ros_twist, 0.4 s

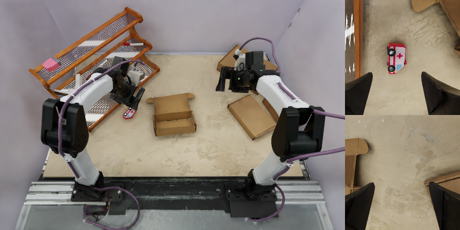R 428 -239 130, 57 29 -77, 11 -95 -28, 87. L 371 208 86, 29 -16 -94, -47 -88 1, 78. Camera -114 13 861, 48 -1 -88, 0 -100 1

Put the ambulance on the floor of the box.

right_twist: {linear: {x: 0.000, y: 0.000, z: 0.000}, angular: {x: 0.00, y: 0.00, z: 0.00}}
right_gripper: {position: 0.087}
left_twist: {linear: {x: -0.013, y: 0.012, z: -0.082}, angular: {x: 0.01, y: 0.01, z: -0.12}}
left_gripper: {position: 0.078}
